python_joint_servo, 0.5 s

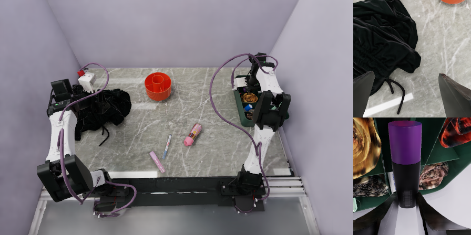R joints -11 130 115 -55 11 -110, 514 -460 110, 30 -22 -93, 95 17 26, 25. L joints 18 73 62 -35 33 20, 332 335 217, 73 -33 -60, -32 -94 12, 86. Camera -175 11 956, 50 -2 -86, -1 -100 2
right.servo_j([-0.189, 2.268, 2.003, -0.967, 0.184, -1.922])
right.gripper.move(0.025)
left.servo_j([0.318, 1.268, 1.084, -0.617, 0.584, 0.354])
left.gripper.move(0.086)

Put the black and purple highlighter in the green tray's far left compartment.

right.servo_j([-0.143, 2.275, 1.870, -0.802, 0.234, -1.900])
right.gripper.move(0.000)
